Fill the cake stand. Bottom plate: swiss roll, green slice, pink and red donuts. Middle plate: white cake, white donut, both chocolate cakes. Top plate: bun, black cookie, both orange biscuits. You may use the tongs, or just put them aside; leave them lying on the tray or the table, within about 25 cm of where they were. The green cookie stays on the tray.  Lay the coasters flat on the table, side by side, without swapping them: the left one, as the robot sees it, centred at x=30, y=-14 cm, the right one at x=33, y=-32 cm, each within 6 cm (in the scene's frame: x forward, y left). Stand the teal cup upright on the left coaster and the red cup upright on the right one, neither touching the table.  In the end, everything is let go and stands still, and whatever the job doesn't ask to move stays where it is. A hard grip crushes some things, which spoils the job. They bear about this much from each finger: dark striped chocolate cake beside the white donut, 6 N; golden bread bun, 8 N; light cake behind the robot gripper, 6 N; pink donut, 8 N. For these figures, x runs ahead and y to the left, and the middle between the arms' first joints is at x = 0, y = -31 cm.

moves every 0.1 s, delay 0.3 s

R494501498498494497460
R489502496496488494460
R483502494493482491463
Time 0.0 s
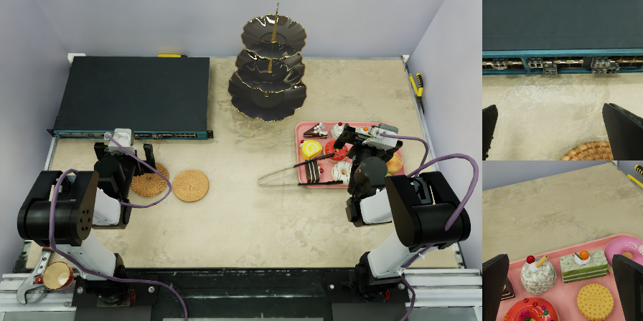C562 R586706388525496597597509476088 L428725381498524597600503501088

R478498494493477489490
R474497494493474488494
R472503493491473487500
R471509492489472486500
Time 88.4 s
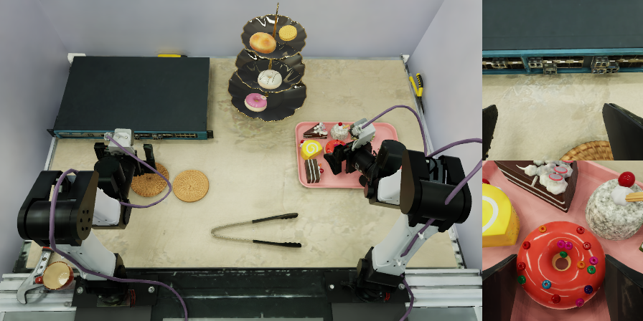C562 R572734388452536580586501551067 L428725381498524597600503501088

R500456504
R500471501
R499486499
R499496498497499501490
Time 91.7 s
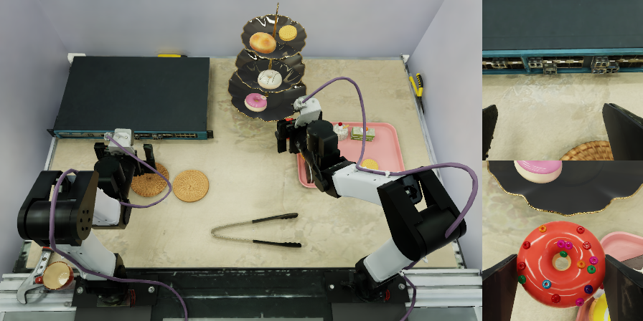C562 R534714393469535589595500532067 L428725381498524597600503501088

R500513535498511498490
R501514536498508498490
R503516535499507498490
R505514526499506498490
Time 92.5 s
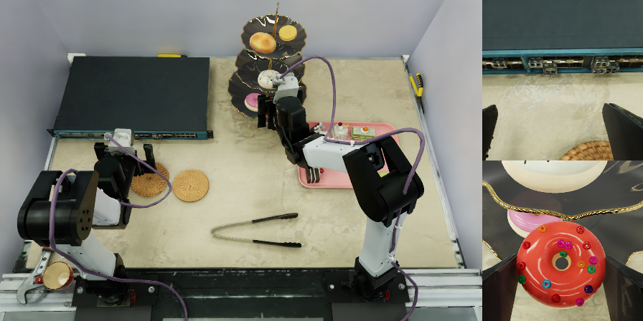C562 R526716411482535592598500519067 L428725381498524597600503501088

R504519510499503498490
R503518508499503498490
R502514508
R502511508
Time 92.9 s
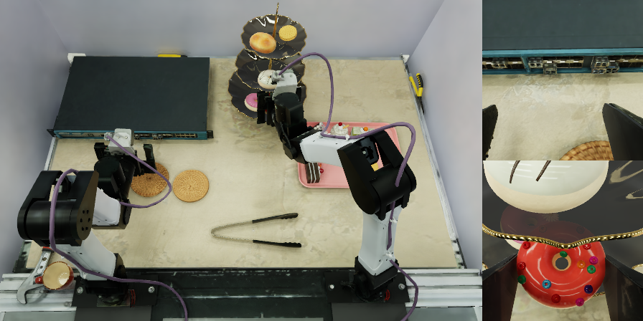C562 R526718416484536592598500517067 L428725381498524597600503501088

R503510508
R503512508
R503511508
R503507508502502500516
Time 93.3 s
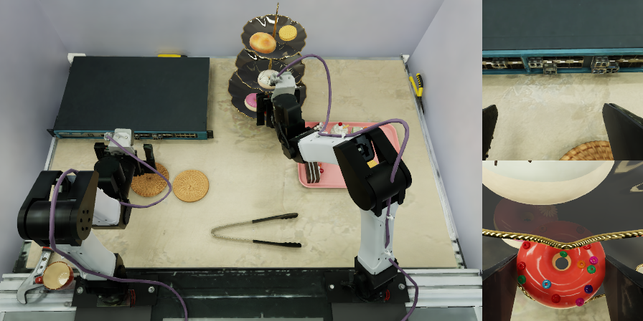C562 R526722416484538591598500517067 L428725381498524597600503501088

R503503507503502500516
R502501507503502501513
R502501507503502500500
R502502506502502500500
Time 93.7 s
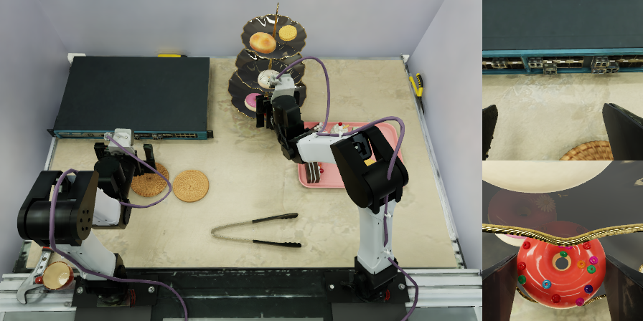C562 R526724416484539591599499517075 L428725381498524597600503501088

R503503505
R503503503
R502501502
R502500501
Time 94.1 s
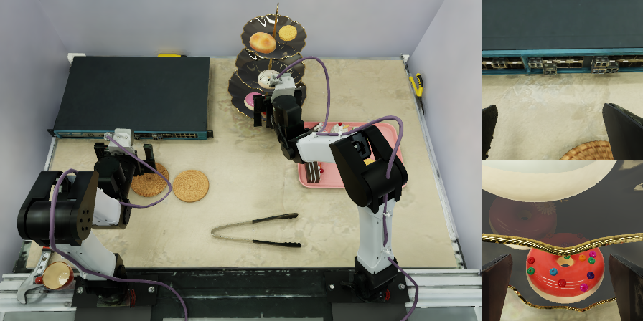C562 R526724417484537591599500517082 L428725381498524597600503501088

hold
hold
hold
R502492497
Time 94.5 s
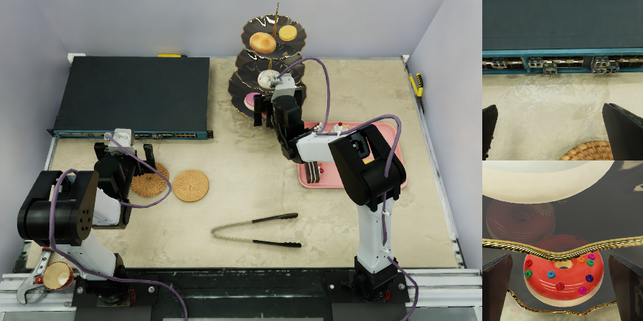C562 R526725418484537592599500517082 L428725381498524597600503501088

R502484493
R503480483
R504476473
R508474461
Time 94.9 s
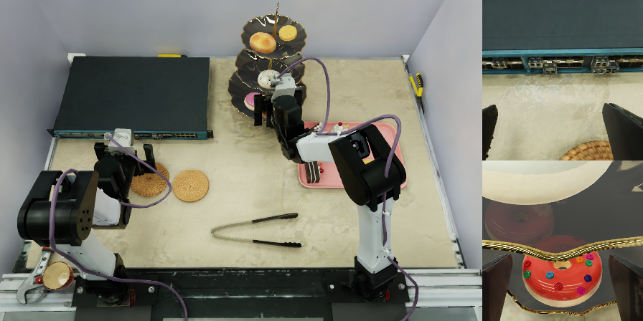C562 R526724418485536592599500516082 L428725381498524597600503501088

R507479451
R511486448498497499492
R516491450496494499492
R527494461495488498485
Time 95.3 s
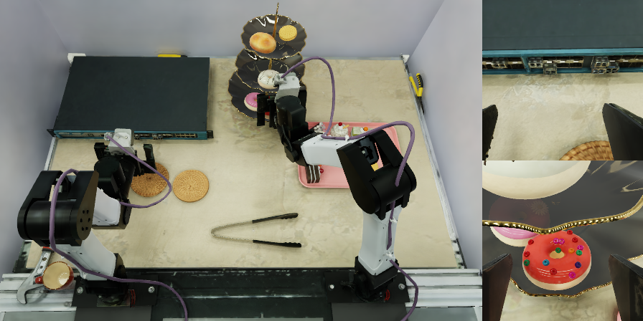C562 R528718413486534593599499515082 L428725381498524597600503501088

R532495470494482497490
R536498481493476496493
R534503485492473495500
R527507485491468495500
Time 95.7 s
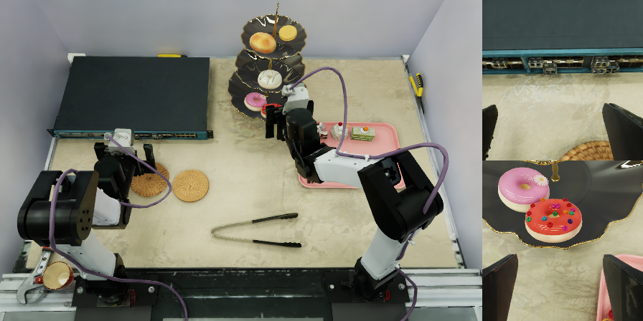C562 R534713402482535592598499520069 L428725381498524597600503501088

R521510482490465495500
R520508482490463496500
R519499484491462497500
R518494486493462498500
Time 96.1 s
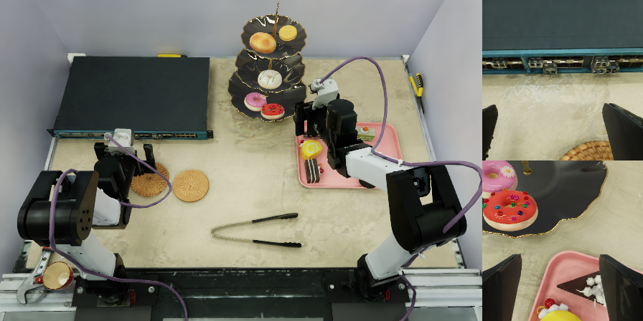C562 R550711403470539587594496534066 L428725381498524597600503501088

R517500484491462498500
R513510479488464499500
R510516475487466500500
R507514473487469501500
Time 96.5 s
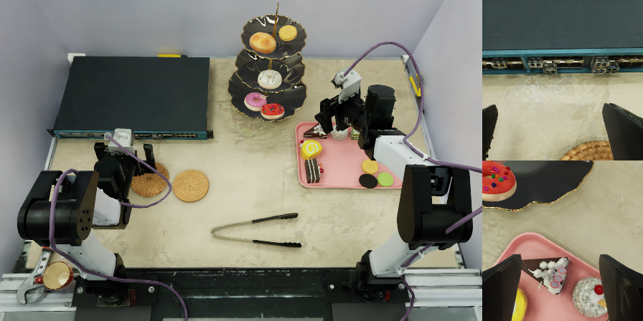C562 R563707405452544576582492557066 L428725381498524597600503501088

R505510472488471502500
R504507473488473503500
R504506473488475505500
R502507472488477506500
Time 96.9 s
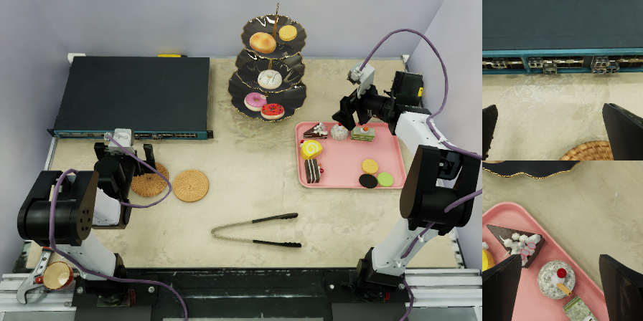C562 R573708407439551560565490575066 L428725381498524597600503501088

R500508471488480507500
R495507470489483508500
R490506471490487508500
R487505473491490509500
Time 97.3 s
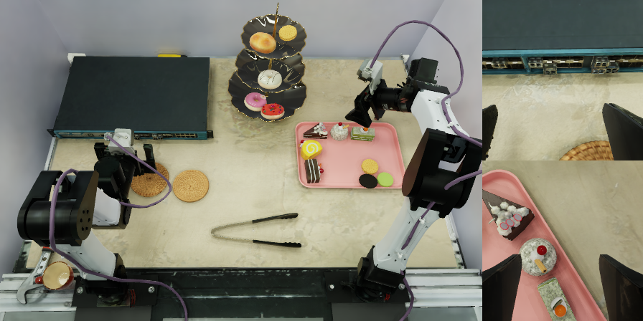C562 R581709408432557546550490586066 L428725381498524597600503501088

R485505477492492510500
R487505481492494510500
R488505483493495510500
R488503483493496510500
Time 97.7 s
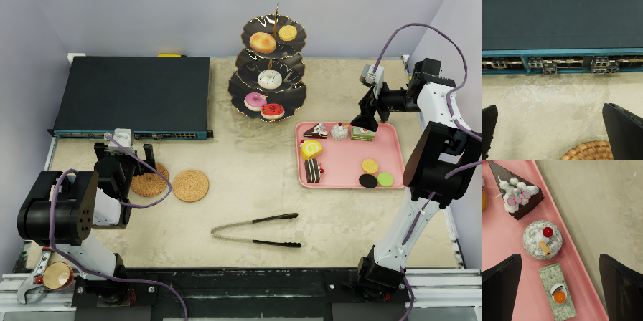C562 R583712405429560536540492591066 L428725381498524597600503501088

R487500484493497510500
R486497484493498510500
R486495485494498510500
R486495485494499510500
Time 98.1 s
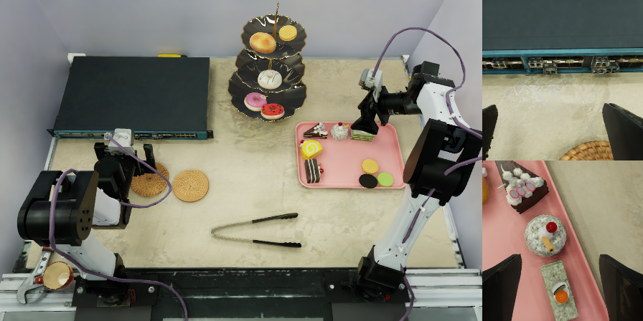C562 R584715405428561533537493593066 L428725381498524597600503501088

R486495485493499510500
R486495485493499510500
R487495485493499510500
R489496488494499508500
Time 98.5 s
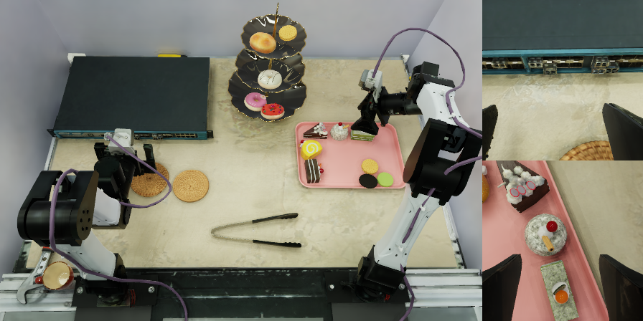C562 R584716404427560533536493593066 L428725381498524597600503501088

R492497491496499506500
R495499495498500503500
R498500498
hold
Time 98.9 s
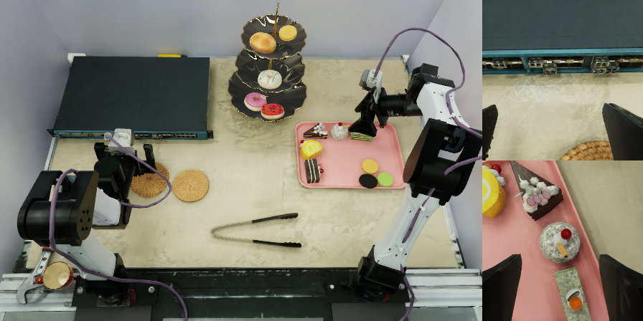C562 R581715402423557530536500593066 L428725381498524597600503501088

R500502499
R501502499
R501502499
hold
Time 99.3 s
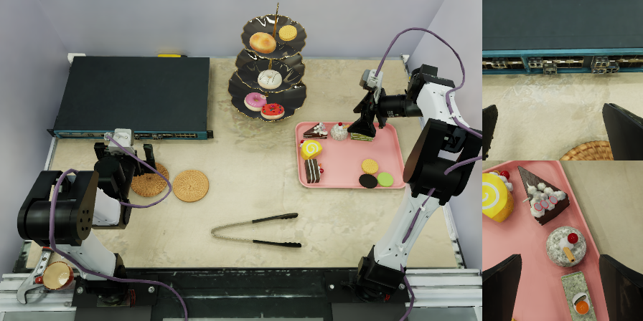C562 R580714401422555529536501593066 L428725381498524597600503501088

hold
R501499502
R501499502
R501499502
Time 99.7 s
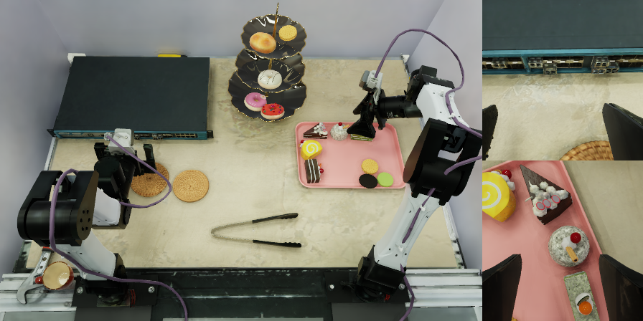C562 R580715400422555528536503593066 L428725381498524597600503501088

hold
hold
hold
hold
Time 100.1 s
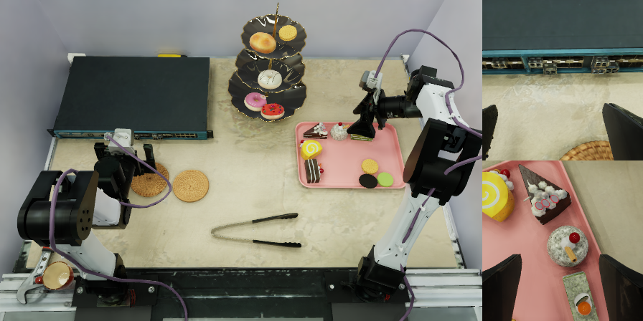C562 R580715401422555529536502593066 L428725381498524597600503501088

hold
R493507503
R486516506
R485525507
R485530508
R491527508
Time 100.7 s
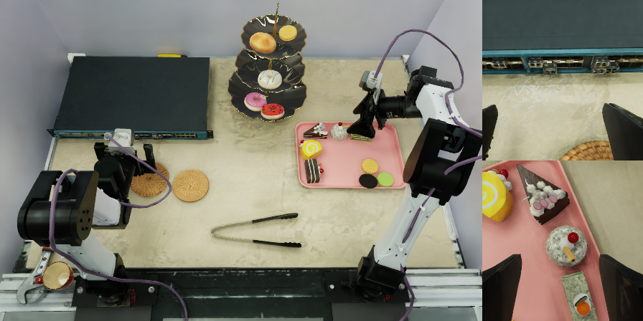C562 R580716401422555529536502593066 L428725381498524597600503501088

R497525508
R500524507
R500525505
R500528502
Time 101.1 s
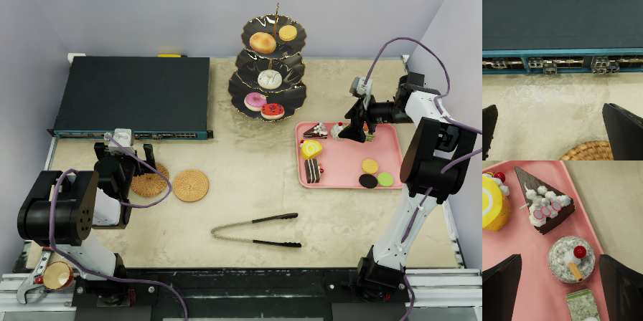C562 R576722401422555529536502593066 L428725381498524597600503501088

R499528501
R499523500
R499518500
R499515500497499500492
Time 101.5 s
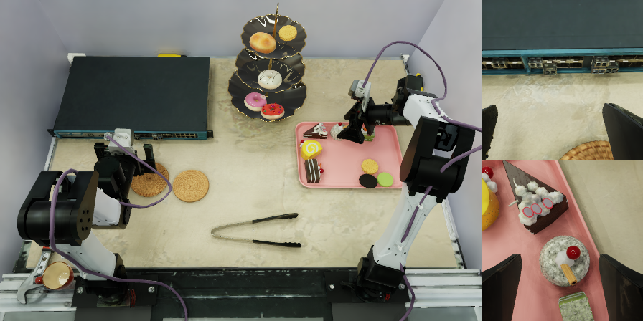C562 R576725403422555531537500593066 L428725381498524597600503501088

R499514500497499500492
R499514500497499500484
R499511500498499499484
R499504502500499499484
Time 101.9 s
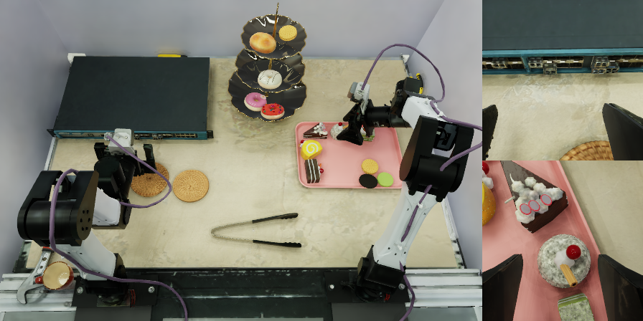C562 R576728403422555531537500593061 L428725381498524597600503501088

R499501500499500499484
R499501500499500499484
R499501500499500499484
R500500500499500499484
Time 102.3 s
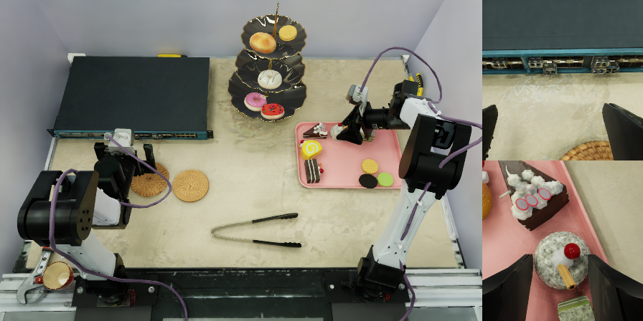C562 R576730403422555530537501593045 L428725381498524597600503501088

R500500500500500500492
R500500500500500500492
R500494500500500500492
R500488500
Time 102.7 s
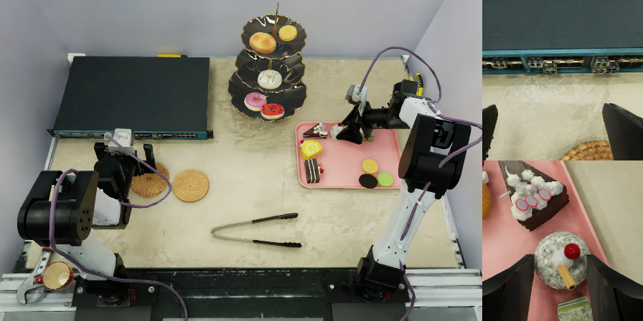C562 R576730403422556530536501593043 L428725381498524597600503501088

R500478500
R501468500
R501460500
R501454499
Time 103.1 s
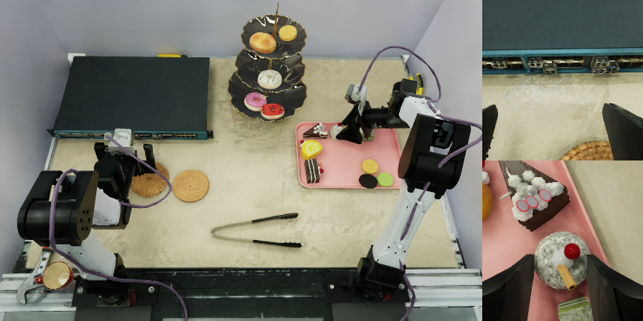C562 R576730403422556529536502593043 L428725381498524597600503501088

R500460498
R500467498503500501490
R500473498504500500490
R501477499504500500490
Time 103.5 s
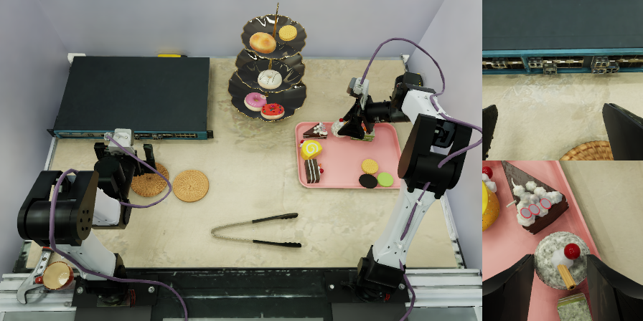C562 R576725403422557527536505593043 L428725381498524597600503501088

R501477500505500500490
R501477501505500500490
R501479502506500500490
R501484503505500500490
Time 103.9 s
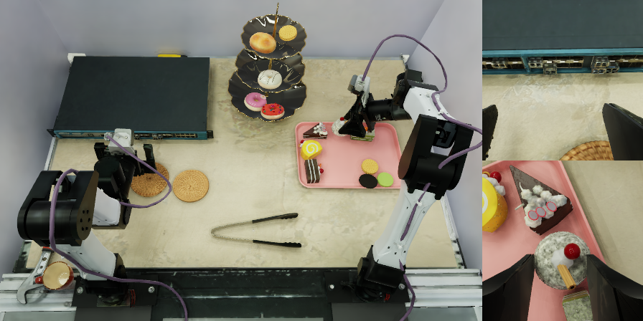C562 R575723402422557526536507593043 L428725381498524597600503501088

R501492502
hold
R500503500
R500503500
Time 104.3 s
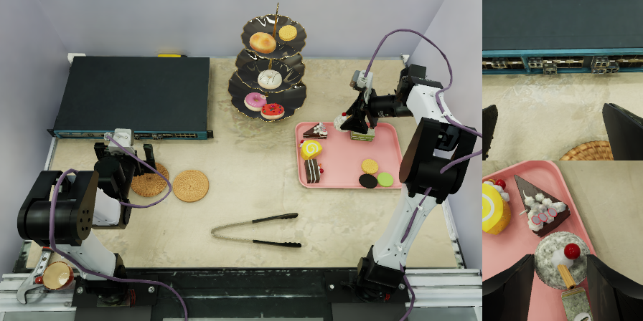C562 R576717403423556529536502593043 L428725381498524597600503501088

R499503500
R499503500
R499503500
R499503500
R499503500
R499503500
R499503500
R500504500
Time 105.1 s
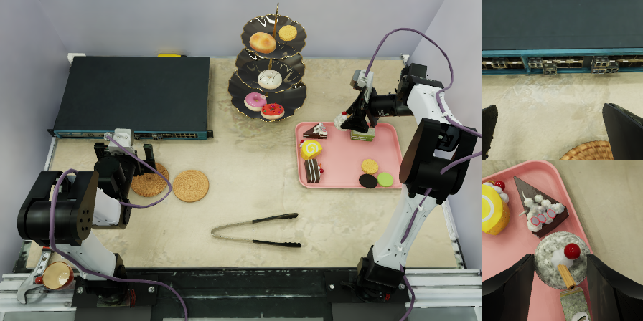C562 R576716403423556529536501593043 L428725381498524597600503501088

R500504500
R492498499500505501490
R484493497501510501490
R477486496502515501490
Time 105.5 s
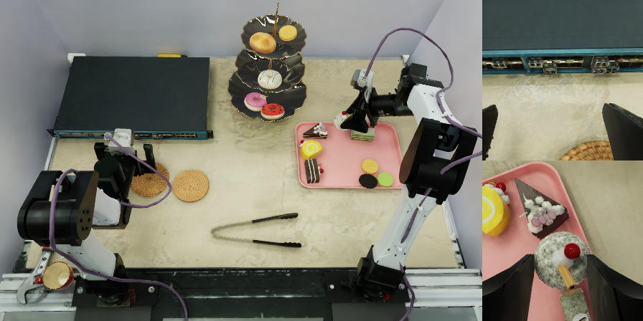C562 R575716403422556529536501593043 L428725381498524597600503501088

R473471499506518500490
R472459507510521499490
R474460510510525498490
R474464511509529499490
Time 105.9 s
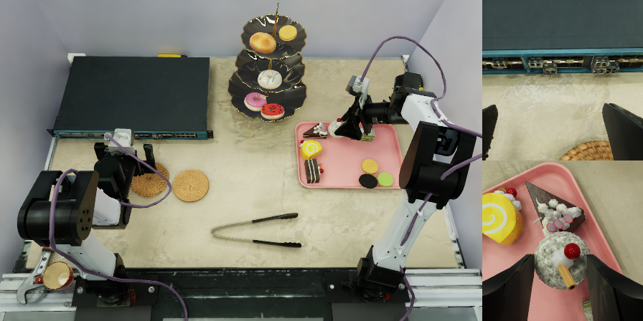C562 R570719399422554532542507591043 L428725381498524597600503501088

R474466511508532499490
R474466512509534500490
R476462514510535501490
R477462516511537501490
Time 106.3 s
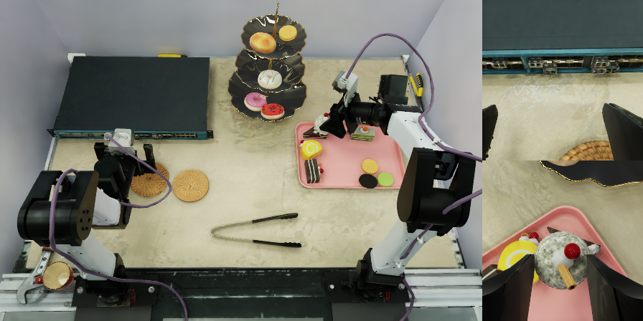C562 R559710396429552547556502583043 L428725381498524597600503501088

R478463516511538502490
R478465516511539503490
R480466516511539503490
R482466517512540504490
